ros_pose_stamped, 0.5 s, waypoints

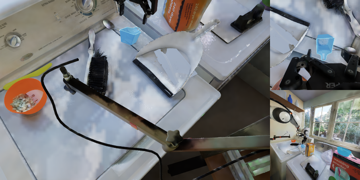R 429 -547 102, 16 15 -98, 72 -69 1, 84. Camera 566 -62 533, -13 -44 -89, -96 28 0
pose: {position: {x: 0.4292, y: -0.5474, z: 0.1019}, orientation: {x: -0.913, y: -0.392, z: -0.103, w: 0.037}}
gripper: {position: 0.0838}

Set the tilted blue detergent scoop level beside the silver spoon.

pose: {position: {x: 0.4419, y: -0.5404, z: 0.0414}, orientation: {x: -0.905, y: -0.405, z: -0.117, w: 0.054}}
gripper: {position: 0.0841}
